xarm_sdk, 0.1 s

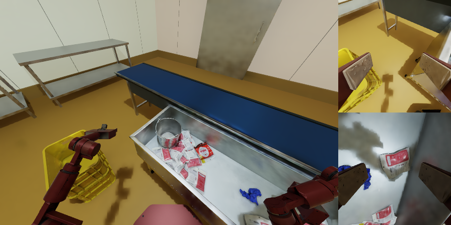R 184 -610 194, -38 16 -91, -82 40 41, 74. L 600 409 321, 76 1 -64, 1 -100 -1, 74. Base. Camera 129 0 932, 73 0 -68, 0 -100 0
right.set_servo_cartesian([183.9, -610.4, 194.5, 155.8, -1.2, -115.8])
right.set_gripper_position(850)
left.set_servo_cartesian([600.3, 408.9, 321.4, -179.5, -49.9, 0.4])
left.set_gripper_position(850)
base.move(0.0, 0.0, 0.0)

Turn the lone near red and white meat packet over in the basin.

right.set_servo_cartesian([181.5, -606.1, 182.9, 154.8, -1.1, -113.9])
left.set_servo_cartesian([600.4, 408.9, 321.4, -179.5, -49.9, 0.4])
base.move(-0.1, 0.0, 0.0)
